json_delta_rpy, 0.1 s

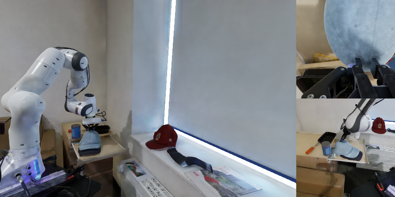R 588 201 88, 28 27 -92, -74 68 -3, 18. Camera -386 -816 546, 89 44 -13, 45 -89 3

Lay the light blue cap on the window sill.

{"arm": {"grip": 0.00}}
